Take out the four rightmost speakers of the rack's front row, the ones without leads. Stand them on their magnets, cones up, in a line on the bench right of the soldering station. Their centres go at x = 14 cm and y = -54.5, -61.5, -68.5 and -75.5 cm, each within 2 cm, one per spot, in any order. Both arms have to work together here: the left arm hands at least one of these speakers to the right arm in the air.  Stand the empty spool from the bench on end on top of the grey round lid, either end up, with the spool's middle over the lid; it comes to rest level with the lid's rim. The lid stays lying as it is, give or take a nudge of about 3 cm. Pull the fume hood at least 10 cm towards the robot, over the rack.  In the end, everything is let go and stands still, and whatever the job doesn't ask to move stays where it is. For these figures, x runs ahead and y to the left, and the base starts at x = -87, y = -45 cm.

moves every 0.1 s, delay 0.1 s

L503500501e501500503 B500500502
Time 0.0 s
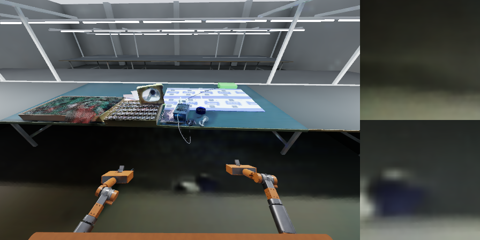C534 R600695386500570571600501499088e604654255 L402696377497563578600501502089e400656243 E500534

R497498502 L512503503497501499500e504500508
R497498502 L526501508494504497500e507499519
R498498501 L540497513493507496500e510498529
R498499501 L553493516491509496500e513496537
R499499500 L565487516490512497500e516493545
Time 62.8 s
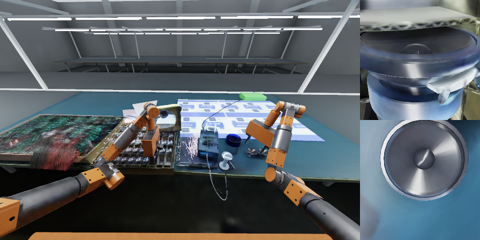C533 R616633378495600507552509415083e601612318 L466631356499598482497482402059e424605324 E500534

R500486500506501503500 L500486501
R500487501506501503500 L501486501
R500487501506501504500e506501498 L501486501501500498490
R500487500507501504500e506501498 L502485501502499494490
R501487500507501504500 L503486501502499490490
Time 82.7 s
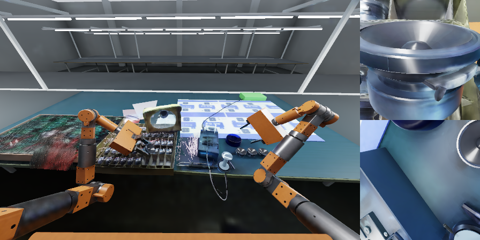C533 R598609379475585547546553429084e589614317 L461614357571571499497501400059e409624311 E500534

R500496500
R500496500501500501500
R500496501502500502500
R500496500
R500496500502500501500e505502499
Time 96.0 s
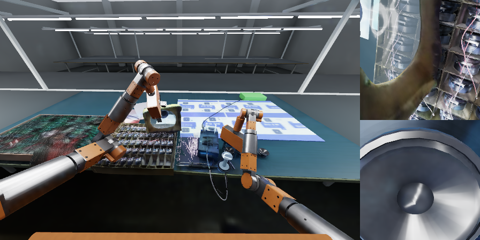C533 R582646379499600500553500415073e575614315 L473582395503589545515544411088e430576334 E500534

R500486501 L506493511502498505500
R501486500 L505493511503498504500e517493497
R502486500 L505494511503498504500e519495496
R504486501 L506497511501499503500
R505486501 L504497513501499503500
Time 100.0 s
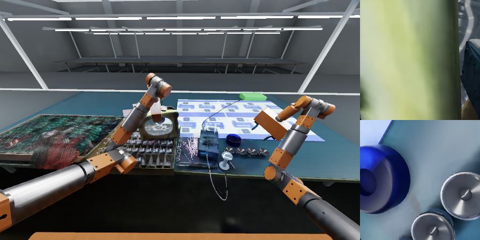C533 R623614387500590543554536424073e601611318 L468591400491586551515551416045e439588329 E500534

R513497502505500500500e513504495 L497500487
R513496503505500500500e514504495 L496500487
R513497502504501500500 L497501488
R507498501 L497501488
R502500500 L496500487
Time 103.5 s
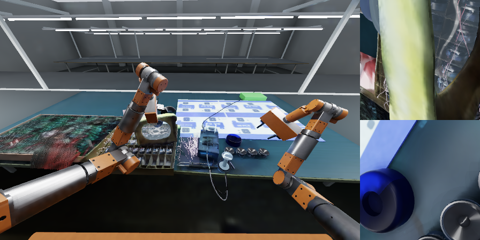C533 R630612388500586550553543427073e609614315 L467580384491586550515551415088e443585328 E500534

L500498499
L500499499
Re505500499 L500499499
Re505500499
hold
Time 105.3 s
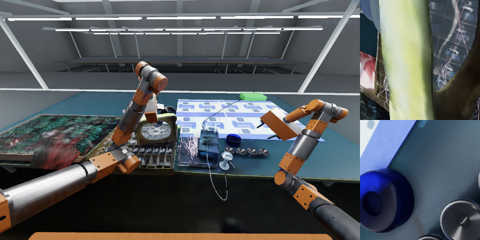C533 R630612388500586550553543427073e610614315 L467579384491586550515551415088e443585328 E500534

done
